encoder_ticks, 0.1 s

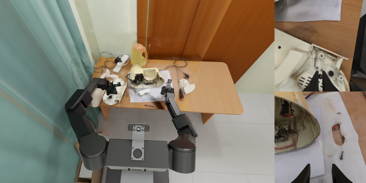R joints -34 20 33 -74 -38 -25 41, 623 -215 83, 79 5 -61, -3 -99 -11, 29. L joints 65 -34 -71 51 52 -63 -40, 543 207 102, 8 -47 -88, -98 -18 0, 5. Camera -139 -5 1194, 54 3 -84, 4 -100 0
1659,2277,2418,1209,1620,1760,2513,29,2787,1658,1237,2629,2639,1330,1596,5

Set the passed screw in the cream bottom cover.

1619,2239,2427,1272,1661,1673,2547,30,2787,1656,1236,2628,2638,1330,1595,0
